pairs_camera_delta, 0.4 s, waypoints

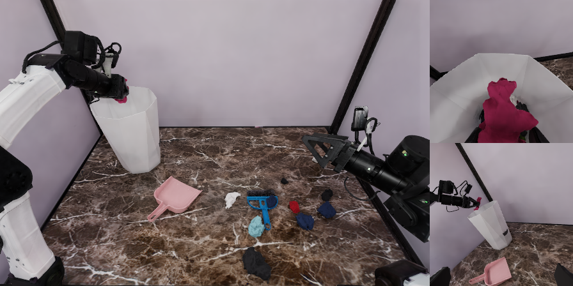R 237 -11 540, -72 -51 47, 59 -8 81, 95. L -311 -169 730, 14 -1 99, 99 9 -14, 41. Camera 676, -1 -76 -65

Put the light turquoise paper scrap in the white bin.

R: position x=+0 y=+0 z=+0 rotation rx=+0.0 ry=+0.0 rz=+0.0 | L: position x=+1 y=-18 z=-1 rotation rx=+2.7 ry=+0.2 rz=-0.5 grip=+54
